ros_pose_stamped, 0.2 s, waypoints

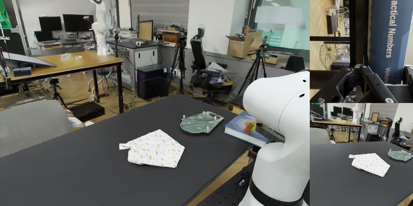R 230 -507 21, 99 16 -1, 1 0 100, 44. Camera -120 472 580, 72 -56 -41, -61 -79 0
pose: {position: {x: 0.2305, y: -0.5069, z: 0.0209}, orientation: {x: 0.462, y: 0.542, z: 0.537, w: 0.453}}
gripper: {position: 0.0440}

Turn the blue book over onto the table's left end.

pose: {position: {x: 0.2327, y: -0.5098, z: 0.0235}, orientation: {x: 0.459, y: 0.541, z: 0.535, w: 0.459}}
gripper: {position: 0.0044}
